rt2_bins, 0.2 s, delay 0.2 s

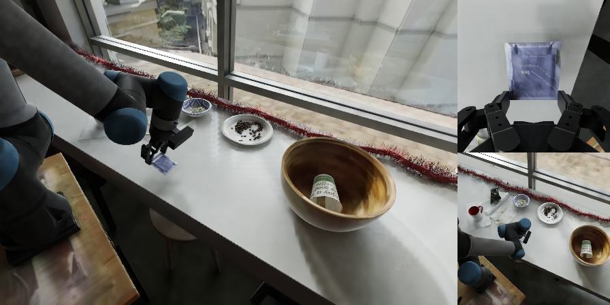R 347 28 68, -21 29 -93, -93 -34 10, 63. Camera 145 -541 589, 51 54 -67, 74 -67 2

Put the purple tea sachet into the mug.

0 130 133 129 132 129 131 64
